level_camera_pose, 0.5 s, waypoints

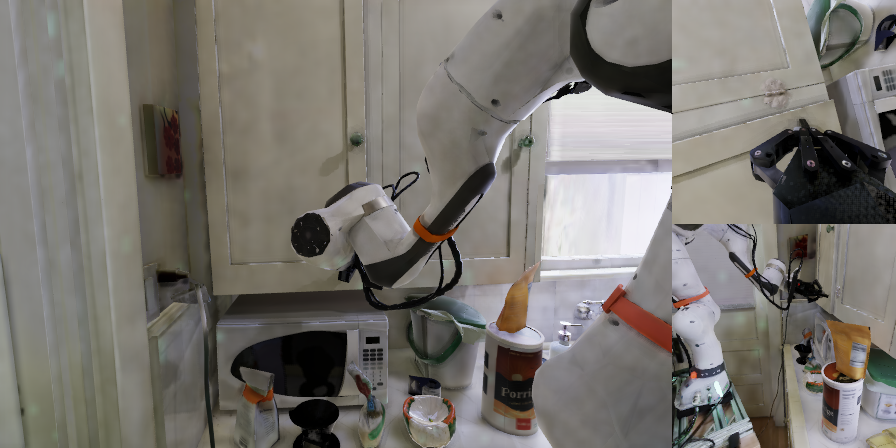R 50 169 804, 27 29 92, -25 94 -22, 0. Camera 598, 0 10 99, 100 1 0
R512542451527529592475594478000

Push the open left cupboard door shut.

R511544456524529593476594477000
